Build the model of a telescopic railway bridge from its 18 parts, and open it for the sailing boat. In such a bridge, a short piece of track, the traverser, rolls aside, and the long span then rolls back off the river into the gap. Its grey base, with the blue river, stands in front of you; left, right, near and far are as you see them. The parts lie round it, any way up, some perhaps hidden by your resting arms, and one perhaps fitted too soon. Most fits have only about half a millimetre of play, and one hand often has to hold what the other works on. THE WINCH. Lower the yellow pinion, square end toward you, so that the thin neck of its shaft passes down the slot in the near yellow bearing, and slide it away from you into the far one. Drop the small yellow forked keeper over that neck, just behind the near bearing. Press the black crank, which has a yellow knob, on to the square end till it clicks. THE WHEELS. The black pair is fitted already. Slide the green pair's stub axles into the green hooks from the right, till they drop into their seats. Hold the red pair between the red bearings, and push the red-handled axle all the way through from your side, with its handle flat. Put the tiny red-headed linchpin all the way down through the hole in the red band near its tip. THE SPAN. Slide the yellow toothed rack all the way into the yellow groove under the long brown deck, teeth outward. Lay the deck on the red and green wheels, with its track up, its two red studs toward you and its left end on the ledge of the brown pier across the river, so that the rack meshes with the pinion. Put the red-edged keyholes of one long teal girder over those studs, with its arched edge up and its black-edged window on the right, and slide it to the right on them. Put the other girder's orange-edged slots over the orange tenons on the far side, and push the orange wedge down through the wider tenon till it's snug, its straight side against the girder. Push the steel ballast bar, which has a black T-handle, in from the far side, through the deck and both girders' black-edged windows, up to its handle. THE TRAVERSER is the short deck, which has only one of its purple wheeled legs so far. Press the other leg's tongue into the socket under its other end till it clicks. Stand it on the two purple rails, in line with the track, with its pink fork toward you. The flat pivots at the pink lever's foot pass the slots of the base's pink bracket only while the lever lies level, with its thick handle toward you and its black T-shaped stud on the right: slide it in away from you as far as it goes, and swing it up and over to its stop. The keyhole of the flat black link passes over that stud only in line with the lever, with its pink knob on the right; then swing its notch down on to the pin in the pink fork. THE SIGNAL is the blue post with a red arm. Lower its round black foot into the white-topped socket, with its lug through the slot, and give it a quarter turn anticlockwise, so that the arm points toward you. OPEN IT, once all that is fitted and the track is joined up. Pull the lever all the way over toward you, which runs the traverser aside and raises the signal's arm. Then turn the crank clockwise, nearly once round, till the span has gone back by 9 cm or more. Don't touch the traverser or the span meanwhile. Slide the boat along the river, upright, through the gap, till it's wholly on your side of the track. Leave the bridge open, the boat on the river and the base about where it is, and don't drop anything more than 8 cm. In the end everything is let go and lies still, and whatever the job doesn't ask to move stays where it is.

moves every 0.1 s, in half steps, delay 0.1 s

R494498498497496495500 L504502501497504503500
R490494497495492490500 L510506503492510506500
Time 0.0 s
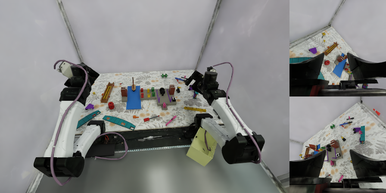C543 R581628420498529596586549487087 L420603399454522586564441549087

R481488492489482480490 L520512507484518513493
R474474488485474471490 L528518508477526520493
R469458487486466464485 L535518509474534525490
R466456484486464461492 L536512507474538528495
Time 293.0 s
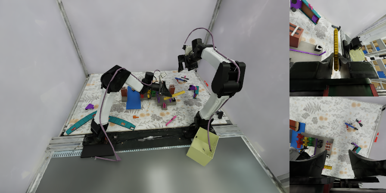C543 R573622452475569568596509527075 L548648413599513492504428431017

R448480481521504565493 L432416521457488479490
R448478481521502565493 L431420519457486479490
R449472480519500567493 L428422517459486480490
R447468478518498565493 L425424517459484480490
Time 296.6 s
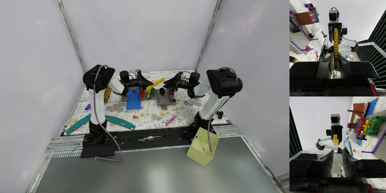C543 R535630422407499536503599513029 L517630420599494514496401487017

hold
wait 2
L501504498505496504490
L503506500509492505490
L502510501518484510490
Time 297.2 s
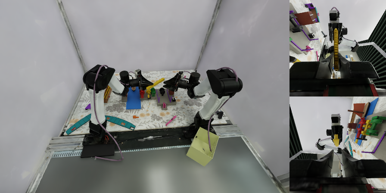C543 R535630422407498536503599513029 L517630420599495515497401486017

L499512502528474513490
L494512500537468518490
L493510499541466522490
L493510502544466525490
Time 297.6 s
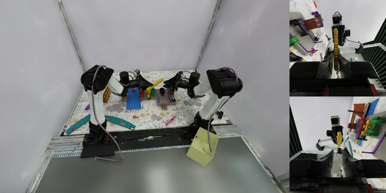C543 R535630422407498536503599513029 L516632421597498525505404474017

L490518505543464529490
L488526505542466531490
L486528504541466535490
L483528504542468536490
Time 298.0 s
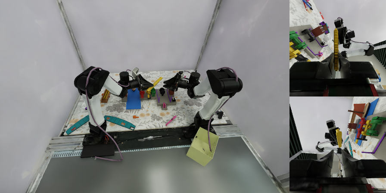C543 R535630422407498536503599513029 L516633421592503538520412457017

L482526503541470538490
L479526503541472541490
L476528503540474542490
L476528500540476545490
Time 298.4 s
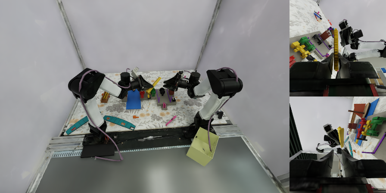C543 R535629422407498536503599514029 L515634422586508550539426445017

L474530499539476547490
L474530499538478548490
L472530499538480548490
R495502503494500498500 L469530500536480550490
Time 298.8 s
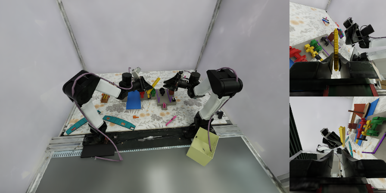C543 R535629422407498536503599513029 L514636422580514559556445438017

R489502507488500495500 L467528498535482551490
R478504510475500489500 L467526498534484553490
R470508514465498486500 L466526497534486553490
R464516517456500481500 L464524498533486554490
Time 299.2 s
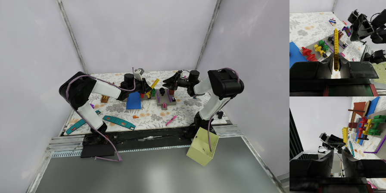C543 R532627423406502534505600507029 L512639421572521566569468435017

R466526518450502475500 L467520498533488554490
R470538516444504470500 L467516498531490556490
R472540511444504467500 L467510498531490556490
R476540506445502466500 L467504501531492556490
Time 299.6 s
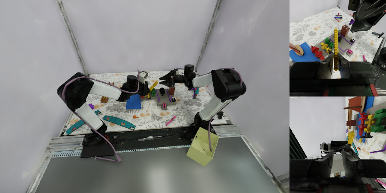C543 R527626427407518532514598486029 L509644420564530570575494434017

R477544502445502463500 L470494504533492554490
R482550500446500462500 L471488506534494553490
R483556498444500457500 L472484505532496551490
R487558494446498456500 L475484505526496543490
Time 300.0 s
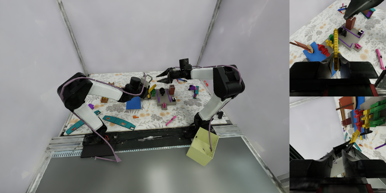C543 R523625430411537527527590466029 L507646419556537575573521435017

R488554490448498456500 L478482505521496537490
R489552485451496453500 L482478506517496523490
R492550482452494451500 L486480507512496513490
R494548482454492450500 L490480505509498508490
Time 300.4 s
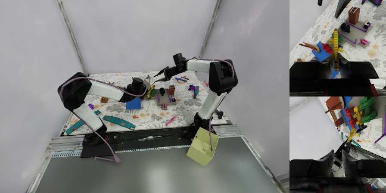C543 R519627432419557517543576450029 L505647419550539577570535437017

R498548480455490448500 L493478505507498504490
R502550476458488448500 L496478502507498504490
R505548473459486446500 L497476503507498501490
R508548470464488450500 L499478502506498500490
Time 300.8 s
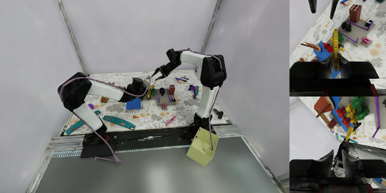C543 R516628433432574504558557442029 L504646420549540578569537438017

R510546469468488457500 L499482502
R512548468475492468500 L500490500
R509548471481494479500
R505544475486496485500
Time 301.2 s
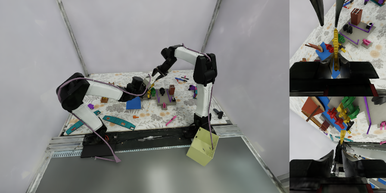C543 R516631431444582495567543440029 L504644420549537579570538439017

R503536481489496491500
R504536483489496491500
R505534485488496492500
R506534484488496492500
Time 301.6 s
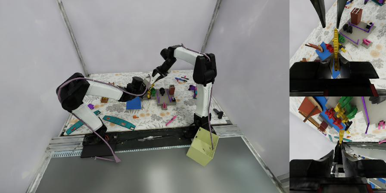C543 R516631431444583495568542440029 L504644420549538579570538439017

R506534484488496492500
R505532485490496494500
R503526487492496493500
R502514491495498496500
R501504496
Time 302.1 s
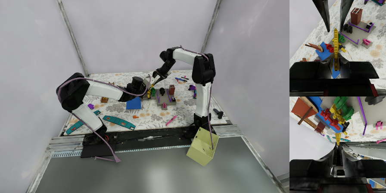C543 R516636430447584491570537440029 L504644420549538579570538439017

hold
hold
hold
R500496500
hold
hold
R500496500
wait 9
R497502500
R493508499
R486520498
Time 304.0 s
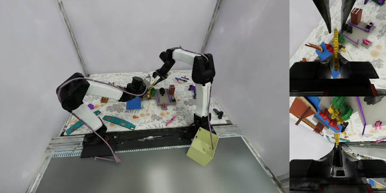C543 R516637429448585490571536439029 L504644420549538579570538439017

R480524499
R475524505
R478514510505502504500
R481514513505502504500
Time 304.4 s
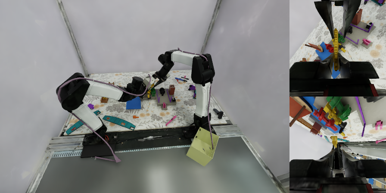C543 R514640427449585488572535440029 L504644420549538579569538439017

R484516513
R482518511
R482518508
R481520510
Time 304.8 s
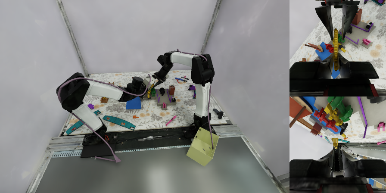C543 R513641427448585489571536440029 L504644420549538579569538439017

R481522510
R485518511
R488516511
R491514511
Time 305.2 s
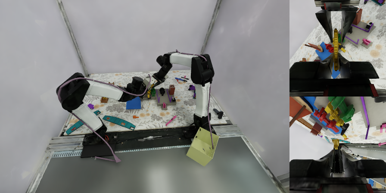C543 R512642427447584489571537440029 L504644420549538579569538439017

R492514509
R492514509
R492512509
R492512509
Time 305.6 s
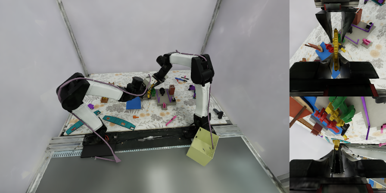C543 R512643427447584490571537440029 L504644420549538579569538439017

R495512506
R496510505
R500504503
hold
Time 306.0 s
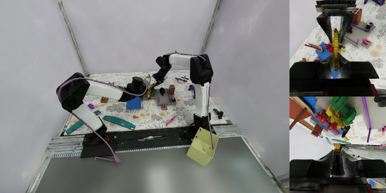C543 R511644428447584490571537439029 L504644420549538579569538439017

hold
hold
R500498500500500500471
R500498500500500500471
R500498500500500500482
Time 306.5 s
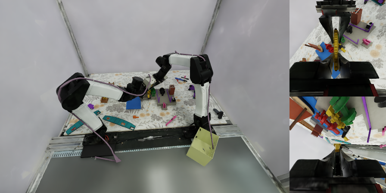C543 R511644428447584490571537439010 L504644420549538579569538439017

R500498500500500500491
R500498500500500500491
R500498500500500500491
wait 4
L500500500500500500516
L500500500500500500516
L500500500500500500514
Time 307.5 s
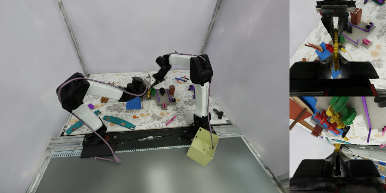C543 R511644428447584490570537439010 L504644420549538579569538439030

hold
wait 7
R500498503507502501491 L495496493
R500500503514502499491 L490494487
R503502503521506497491 L481486470
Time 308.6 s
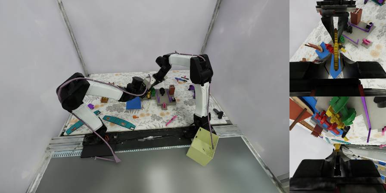C543 R511645429448585491571537439010 L504644420549538579569538439031

R506502502528508498491 L470480456
R506494505534510497491 L458480445
R505488515538512499491 L447488442496494505500
R505488522541514498491 L440504459489486509500
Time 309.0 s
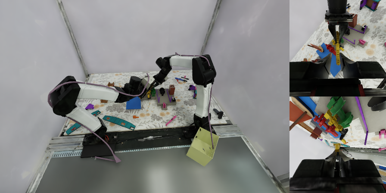C543 R512646427451587501570541442010 L502637413553533578569537438031

R506492524539514497491 L433518477483480514500
R509494523539516497491 L428534510475470520508
R511490528541518498491 L428538535468464522508
R514486530544520498491 L425526560466456521511
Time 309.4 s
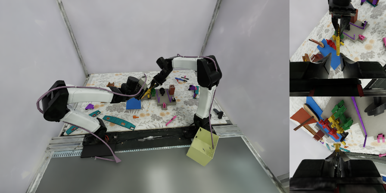C543 R514647428454587516569547445010 L496638412545542579571536440038

R515482534545522499491 L426526565465454520506
R517478538550526500491 L424530561462454517509
R521474539551528499491 L422530557461452514506
R527468542555532500491 L422524557461452506508
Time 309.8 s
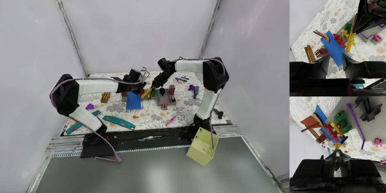C543 R517647430458584534566554447010 L488640424525557579581532451048

R531458547558536500491 L425522554462454501505
R536450547561538502491 L427520551463454494508
R542440546563540504491 L434520546461456490505
R547428540562540508491 L436520540461458485508
